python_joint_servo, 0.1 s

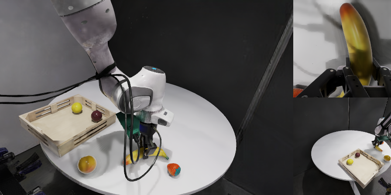R joints -17 38 -3 -115 1 153 10, 552 -216 15, -2 -3 -100, 50 86 -3, 33. Camera 107 -479 532, 75 48 -46, 58 -80 12
arm.servo_j([-0.304, 0.665, -0.059, -2.013, 0.012, 2.665, 0.177])
arm.gripper.move(0.033)

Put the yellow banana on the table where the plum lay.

arm.servo_j([-0.327, 0.661, -0.032, -2.013, 0.032, 2.668, 0.150])
arm.gripper.move(0.000)
